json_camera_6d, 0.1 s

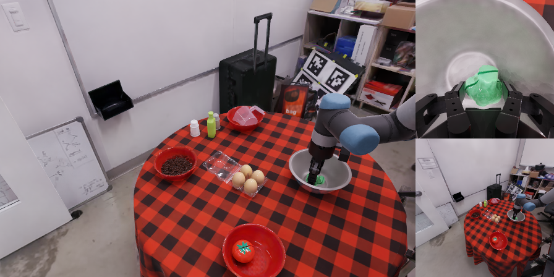R 360 136 904, 0 83 56, -49 48 -72, 54. Camera 712, -4 -79 -62
{"arm": {"position": [0.360, 0.136, 0.904], "rotation": [0.869, 0.276, -0.411, -0.495, 0.484, -0.722], "gripper": 0.054}}

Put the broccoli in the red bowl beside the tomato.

{"arm": {"position": [0.358, 0.124, 0.894], "rotation": [0.869, 0.276, -0.411, -0.495, 0.484, -0.722], "gripper": 0.014}}
